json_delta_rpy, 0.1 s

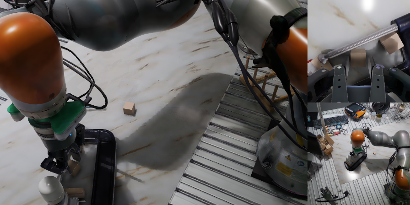R 500 275 35, 1 0 -100, 1 -100 0, 37. Camera 82 549 750, 34 -57 -75, -89 -46 -5

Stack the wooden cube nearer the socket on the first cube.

{"arm": {"position": {"x": 0.2, "y": 0.1, "z": -1.7}}}
